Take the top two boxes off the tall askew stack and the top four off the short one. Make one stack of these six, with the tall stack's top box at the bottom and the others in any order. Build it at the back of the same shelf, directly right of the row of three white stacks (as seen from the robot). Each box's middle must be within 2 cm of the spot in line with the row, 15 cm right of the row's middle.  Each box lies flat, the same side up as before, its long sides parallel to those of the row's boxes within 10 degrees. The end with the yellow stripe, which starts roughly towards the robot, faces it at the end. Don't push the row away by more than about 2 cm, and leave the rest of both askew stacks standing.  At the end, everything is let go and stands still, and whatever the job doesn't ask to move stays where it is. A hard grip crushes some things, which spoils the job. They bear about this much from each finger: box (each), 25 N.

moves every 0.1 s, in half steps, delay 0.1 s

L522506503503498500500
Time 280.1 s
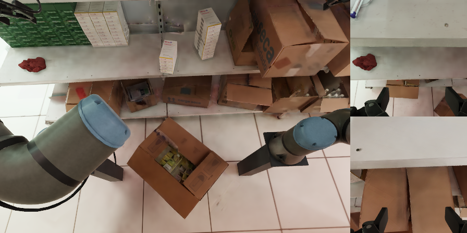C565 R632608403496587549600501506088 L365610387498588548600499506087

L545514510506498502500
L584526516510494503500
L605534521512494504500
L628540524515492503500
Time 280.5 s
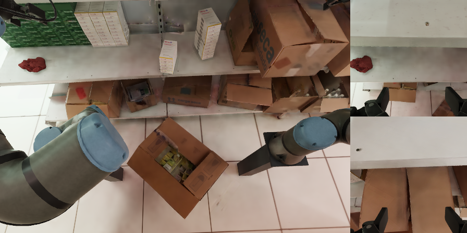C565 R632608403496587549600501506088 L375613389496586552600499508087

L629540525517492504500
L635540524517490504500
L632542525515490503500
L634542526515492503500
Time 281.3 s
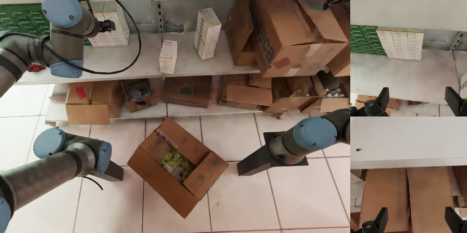C565 R632608403496587549600501506088 L424628399486573567598502519087

L632540527517492504500
L634538529517492504500
L634536529515492503500
L635534531513492502500
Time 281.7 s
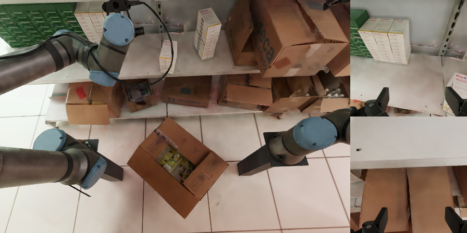C565 R632608403496587549600501506088 L448636404480565573597502524087

L633534533513492502500
L635534537513494502500
L635534537513494502500
L634532539510496503500
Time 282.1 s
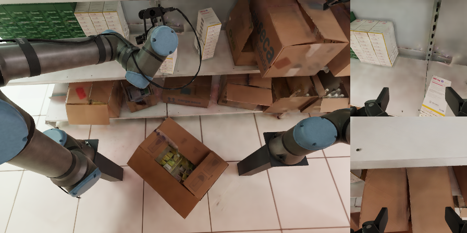C565 R632608403496587549600501506088 L473642410476559577596501529087

L633530540509494501500
L632528542508496503500
L634526543508496503500
L634526546506498502500
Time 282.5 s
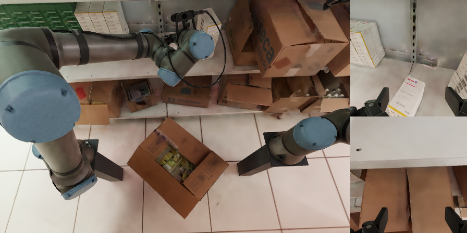C565 R632608403496587549600501506088 L501648418473553580595500532087

L632524549506496502500
L631522551
L631520551
L623518551
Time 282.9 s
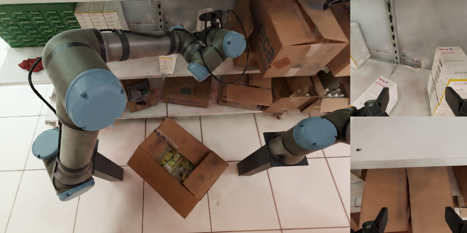C565 R632608403496587549600501506088 L525651428471551581594500534087

L617516549503500500500
L587512537
L562510527
L526506511
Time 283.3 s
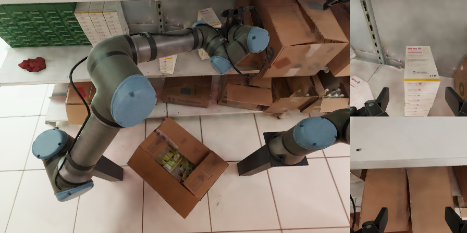C565 R632608403496587549600501506088 L541653435471550582594499534087

L511504505
hold
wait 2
L494508515
L487516532
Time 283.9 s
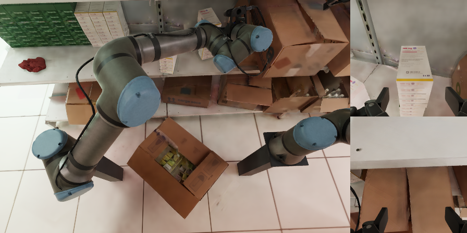C565 R632608403496587549600501506088 L543654436471550582594499534087

L480520549
L479518554
L481512551
L486506544
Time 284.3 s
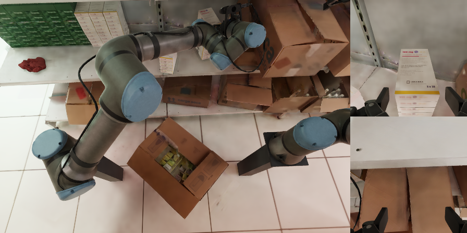C565 R632608403496587549600501506088 L539656446471550582594500534087

L493504524
L497502510
hold
hold
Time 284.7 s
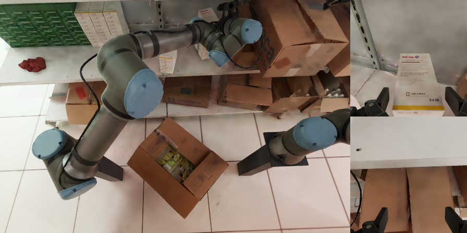C565 R632608403496587549600501506088 L538657449471550582594500534087

L503502500499500502479
L502500501499500502479
L500500500499500502481
L500500500
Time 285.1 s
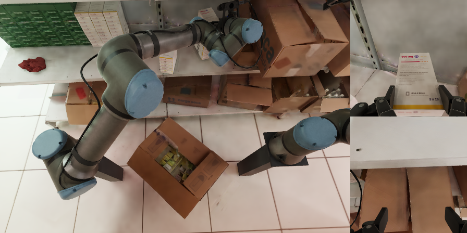C565 R632608403496587549600501506088 L539657449471550581594500534067

L487486501
L473472503501502498500
L430474509501506498500
L398486513501510498500
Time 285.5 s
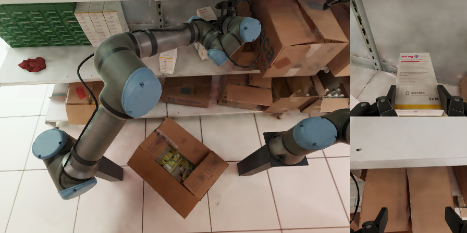C565 R632608403496587549600501506088 L534654449472550582595500532067

L371504516500512500500
L368510517500512500500
L368524517500512500500
L369532515500512500500
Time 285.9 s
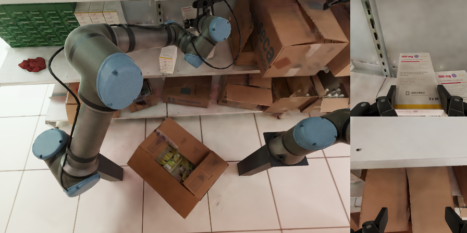C565 R632608403496587549600501506088 L513657452478550584597500526067

L372544515500512500500
L375550514500512500500
L379558515500512500500
L379562515500510500500
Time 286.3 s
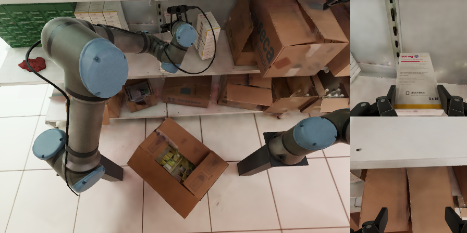C565 R632608403496587549600501506088 L489666454484550585598500518067

L384568516500510500500
L386572515500510500500
L396582519500510500500
L399592522499508502500
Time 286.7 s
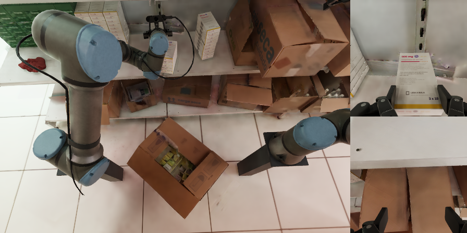C565 R632608403496587549600501506088 L465680458491550586599500511067

L419600524499506502500
L434602524500506500500
L465582522
L481560516
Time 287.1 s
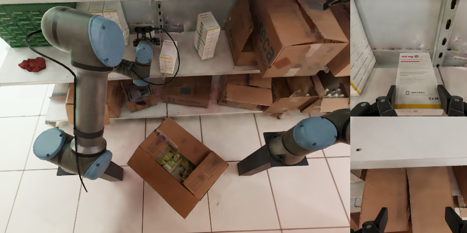C565 R632608403496587549600501506088 L453698462494550587600500507067

L497528508
L498512503
hold
hold
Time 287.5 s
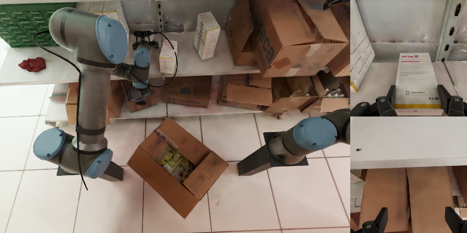C565 R632608403496587549600501506088 L452701463494550587600500507067

L482504512
L465508522
L441516534
L431520539
L423522543
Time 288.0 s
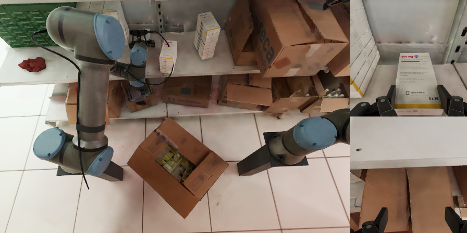C565 R632608403496587549600501506088 L443704468494550587600500507067

L426522543499502502500
L444524534
L461526524
L482528512
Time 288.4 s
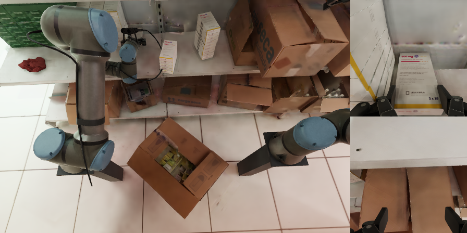C565 R632608403496587549600501506088 L433707474495549587600500506067

L484536506
L500500500500500500500
L500500500
L499490502
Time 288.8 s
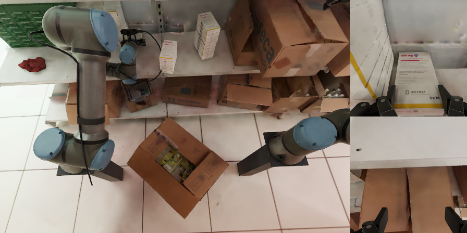C565 R632608403496587549600501506088 L433707474495548587600500505067

L502496494
L501488498
L501496498
L500496500
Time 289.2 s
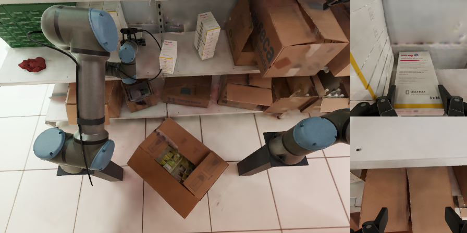C565 R632608403496587549600501506088 L433707474495549587600500506067

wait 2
L500498500500500500509
L503498500500500500509
L505486479500500500508
L506472460
L516450436
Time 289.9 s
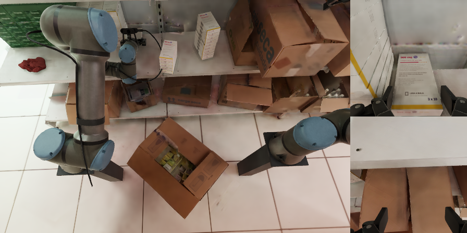C565 R632608403496587549600501506088 L434705472495549587600500506076

L526440425
L558426431501496498511
L581422447500492500511
L609418464500490500510
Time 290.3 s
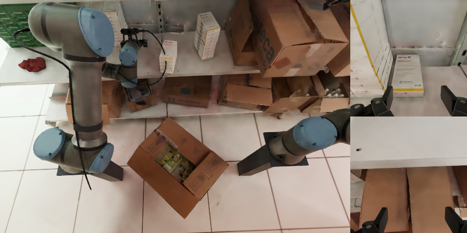C565 R632608403496587549600501506088 L443692458493549587600500508087

L613418472500492500500
L618420475501492498500
L616420474500492500500
L618420475500490500500
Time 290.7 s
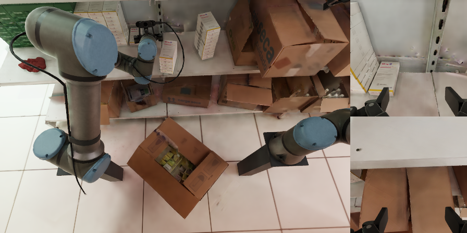C565 R632608403496587549600501506088 L464678453488549586599500513087

L618420475500490500500
L619424474500490500500
L623428472500492500500
L627434472500492500500
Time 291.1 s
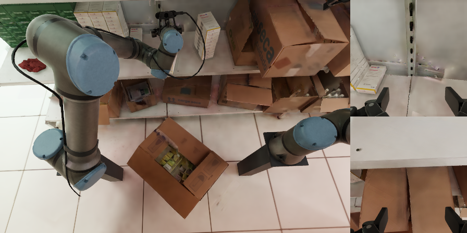C565 R632608403496587549600501506088 L486663448483550585598500520087

L629442474501490498500
L632458473500490500500
L636468471500490500500
L638482470499490502500
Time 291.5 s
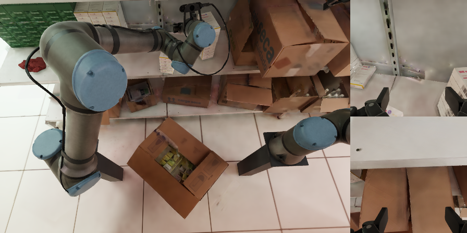C565 R632608403496587549600501506088 L507654444479549584597500525087

L640492469500488500500
L632510473500490500500
L624520473500490500500
L592526481499494502500
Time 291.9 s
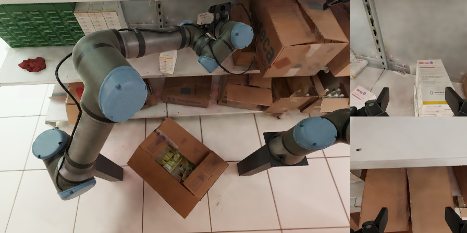C565 R632608403496587549600501506088 L535653438472549582595500532087

L566522486500494500500
L529516494
L514510498
L500506500
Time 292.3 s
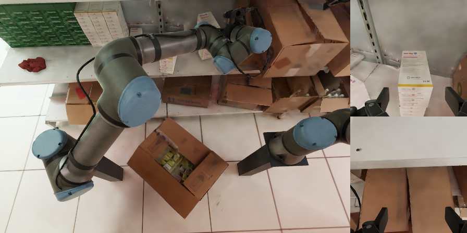C565 R632608403496587549600501506088 L543655436470549582594499534087

L502504501
L502504501
L502504501
L500506500
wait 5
L495516514
L490532527
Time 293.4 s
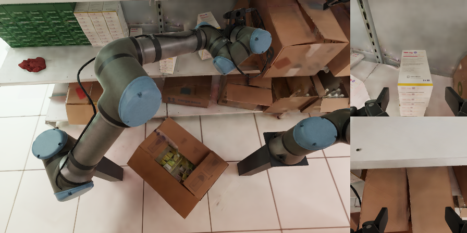C565 R632608403496587549600501506088 L543656436470549582594500534087

L485536546
L482528553
L483514552
L483506544
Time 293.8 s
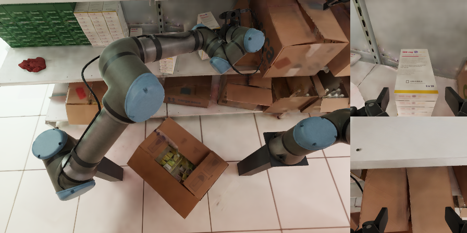C565 R632608403496587549600501506088 L540662444470549582594500534087

L492500526
L496500512
hold
hold
